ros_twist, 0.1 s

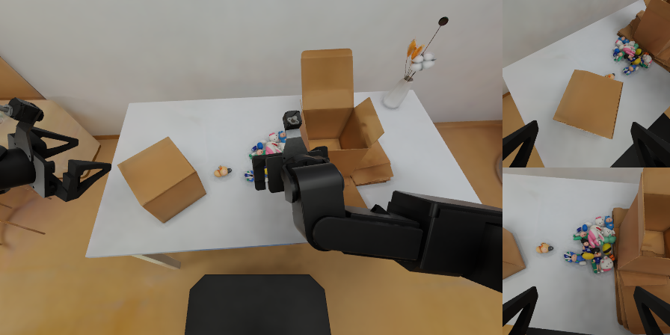R 470 -46 256, 67 11 -73, 16 -99 0, 99. L 452 336 314, 63 -43 -64, -57 -82 0, 99. Base. Camera 220 24 671, 50 0 -87, 0 -100 0

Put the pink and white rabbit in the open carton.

right_twist: {linear: {x: 0.000, y: 0.000, z: 0.000}, angular: {x: 0.00, y: 0.00, z: 0.00}}
right_gripper: {position: 0.099}
left_twist: {linear: {x: 0.000, y: 0.000, z: 0.000}, angular: {x: 0.00, y: 0.00, z: 0.00}}
left_gripper: {position: 0.099}
cmd_vel: {linear: {x: 0.050, y: 0.003}, angular: {z: 0.00}}
